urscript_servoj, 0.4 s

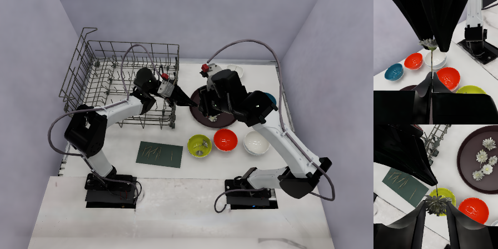R joints 46 73 92 -60 7 15, 221 -82 329, 59 46 -66, 52 -84 -12, 30. L joints -33 97 63 52 80 2, 246 -49 299, -39 -92 6, -88 36 -33, 0. Camera -199 -21 976, 47 0 -88, 4 -100 2
servoj([0.8053, 1.2664, 1.6014, -1.0439, 0.1139, 0.2554]) # right
rq_move(169) # right
servoj([-0.5680, 1.6936, 1.0987, 0.9006, 1.4002, 0.0298]) # left
rq_move(254) # left

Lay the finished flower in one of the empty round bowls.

servoj([0.8012, 1.2779, 1.5965, -1.0339, 0.1060, 0.2504]) # right
rq_move(189) # right
servoj([-0.5672, 1.6966, 1.1012, 0.9184, 1.4048, 0.0196]) # left
rq_move(255) # left
